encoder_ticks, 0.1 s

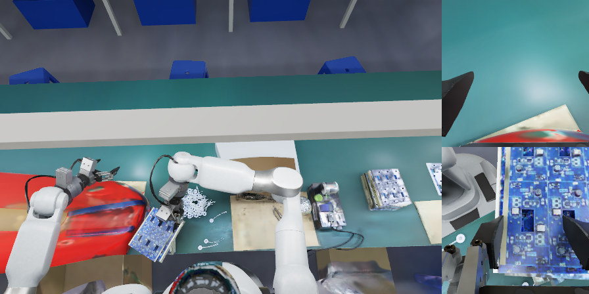R joints 20 83 -55 85 29 -14 -83, 261 187 151, -54 29 -79, 48 88 0, 58. L joints 95 -10 -66 -100 -66 35 25, 528 447 195, 73 -32 -60, -39 -92 1, 98. Camera 76 -39 1175, 47 0 -88, -3 -100 -2
2274,2998,1424,3010,2376,1889,1100,58,3128,1933,1301,906,1293,2446,2331,98

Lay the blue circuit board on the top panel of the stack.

2273,2997,1420,3009,2374,1892,1104,45,3128,1933,1301,906,1293,2446,2331,98
